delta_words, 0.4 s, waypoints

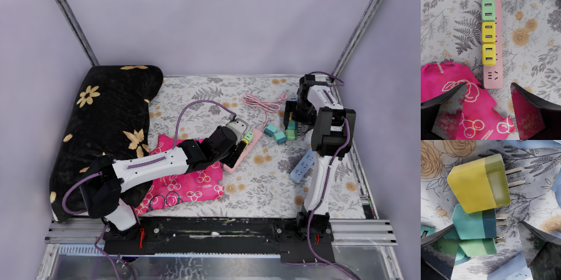R 356 935 611, 4 99 13, 98 -1 -22, 78. L 53 804 431, 48 64 60, 77 2 -64, 61. Camera 952, -2 86 51, 100 2 0

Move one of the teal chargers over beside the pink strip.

R left 7 down 6 away 5 tipaway 1 ccw 2 tipleft 1 open 1 L right 0 tipaway 0 open 1
